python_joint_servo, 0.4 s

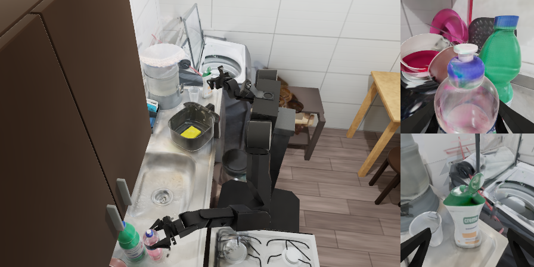R joints 8 36 5 -129 4 -60 64, 439 -433 325, 72 -62 -30, -65 -76 0, 99. L joints -9 -37 37 95 35 10 -24, 466 667 326, 79 60 -11, 60 -80 1, 61. Torso joints 12. Base. Camera 154 1114 1470, 16 -67 -73, -97 -24 0
right.servo_j([0.142, 0.634, 0.091, -2.260, 0.071, -1.053, 1.110])
right.gripper.move(0.099)
left.servo_j([-0.159, -0.653, 0.650, 1.652, 0.603, 0.178, -0.414])
left.gripper.move(0.061)
torso.move(0.012)
base.move(0.000, 0.000, 0.000)

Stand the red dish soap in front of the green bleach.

left.servo_j([-0.165, -0.649, 0.634, 1.613, 0.597, 0.166, -0.385])
left.gripper.move(0.020)
